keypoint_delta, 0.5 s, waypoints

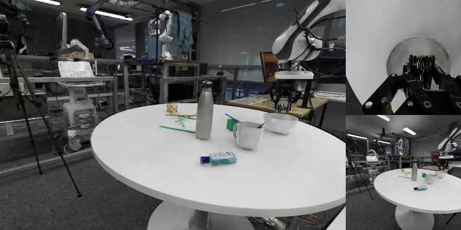R 538 186 842, 1 100 -10, -93 4 37, 43. Camera 307, 1 26 96, 100 -3 0

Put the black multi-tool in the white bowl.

R502577497461502516537499487
